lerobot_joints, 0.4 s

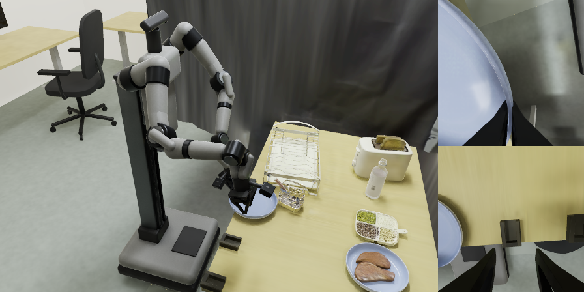R joints -25 38 4 -84 61 89 19, 532 -397 232, 21 -2 -98, -13 -99 -1, 39. L joints -46 -8 -101 -62 9 46 -21, 415 -108 33, 23 -9 -97, -91 34 -25, 3. Torso joints 708. Base. Camera 700 -1243 1076, -25 79 -56, 95 30 0
{"right_j1.pos": -24.7, "right_j2.pos": 37.7, "right_j3.pos": 4.0, "right_j4.pos": -83.7, "right_j5.pos": 60.9, "right_j6.pos": 89.3, "right_j7.pos": 19.3, "right_grip.pos": 43, "left_j1.pos": -45.5, "left_j2.pos": -8.4, "left_j3.pos": -100.6, "left_j4.pos": -61.9, "left_j5.pos": 8.9, "left_j6.pos": 45.7, "left_j7.pos": -20.6, "left_grip.pos": 4, "t1.pos": 708.3, "forward.pos": 0.0, "left.pos": 0.0, "turn_left.pos": 0.0}

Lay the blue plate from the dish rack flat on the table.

{"right_j1.pos": -24.7, "right_j2.pos": 37.7, "right_j3.pos": 4.0, "right_j4.pos": -83.7, "right_j5.pos": 60.9, "right_j6.pos": 89.3, "right_j7.pos": 19.3, "right_grip.pos": 44, "left_j1.pos": -45.5, "left_j2.pos": -8.6, "left_j3.pos": -100.6, "left_j4.pos": -61.9, "left_j5.pos": 8.8, "left_j6.pos": 45.7, "left_j7.pos": -21.2, "left_grip.pos": 0, "t1.pos": 708.3, "forward.pos": 0.0, "left.pos": 0.0, "turn_left.pos": 0.0}
